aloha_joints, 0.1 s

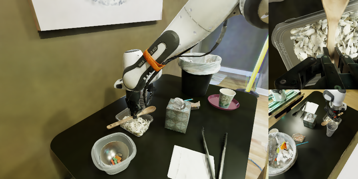R joints 31 48 -17 -94 19 140 -72, 654 188 82, 0 0 -100, -97 24 0, 16. Camera 213 624 562, 62 -63 -46, -72 -69 -3
[0.536, 0.844, -0.290, -1.639, 0.331, 2.443, -1.262, 0.18]

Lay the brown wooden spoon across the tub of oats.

[0.539, 0.839, -0.294, -1.646, 0.330, 2.444, -1.262, 0.04]
